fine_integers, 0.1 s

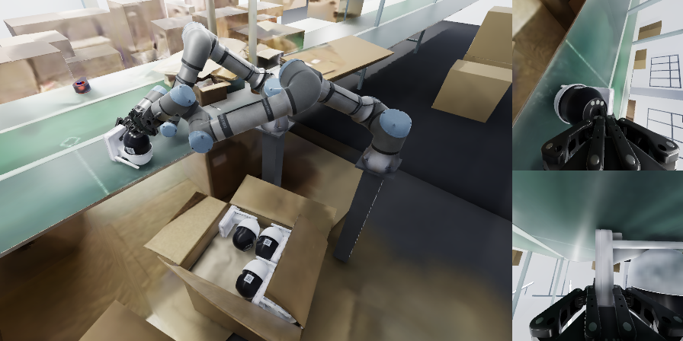R 608 -712 101, 95 13 -28, -18 97 -16, 25. L 594 -577 182, 31 -76 -57, 21 -53 82, 0. Camera 1049 344 756, -61 -43 -66, -57 82 0
60826,-71158,10142,-2834,18338,-174,2520,59430,-57723,18227,21434,4123,2241,0

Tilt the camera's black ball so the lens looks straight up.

60826,-71157,10147,-2838,18337,-169,5,59618,-59039,17460,21536,4187,2174,0
